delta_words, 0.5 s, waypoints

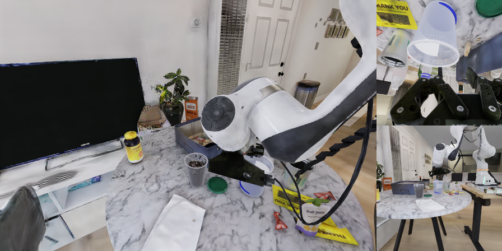R 195 350 462, 43 70 57, -85 11 51, 49. Camera 529, -1 45 89, 100 3 0

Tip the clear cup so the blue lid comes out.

R left 11 up 9 away 11 tipaway 5 tipright 2 close 1
